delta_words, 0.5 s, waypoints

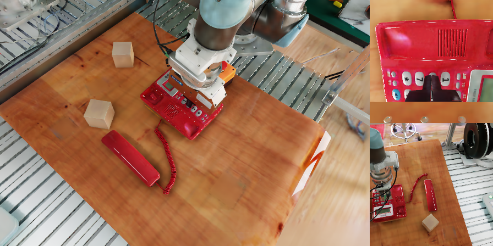R 33 599 402, -12 99 9, -76 -15 63, 0. Camera 653, 3 87 49, 100 -3 0

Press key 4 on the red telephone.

R right 1 up 11 away 1 tipaway 0
